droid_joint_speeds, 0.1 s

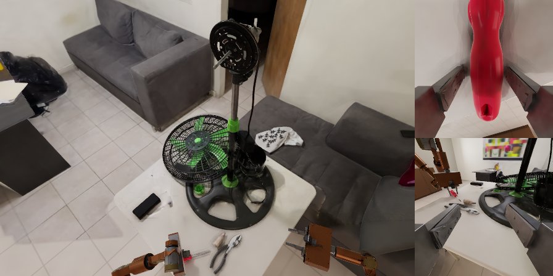R joints 125 -60 -70 -107 101 71 -59, 598 -272 177, 30 93 -21, 95 -30 1, 50. L joints 24 87 -47 -117 -32 131 -8, 501 206 15, 0 1 -100, -94 -33 0, 46. Base. Head 0 60. Camera 297 36 1187, 63 7 -78, 9 -100 -2

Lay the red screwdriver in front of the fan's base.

[0.00, 0.00, 0.00, 0.00, 0.00, 0.00, 0.00, 0.40, 0.00, 0.00, 0.00, 0.00, 0.00, 0.00, 0.00, 0.52, 0.000, 0.000, 0.00, 0.00, 0.00]
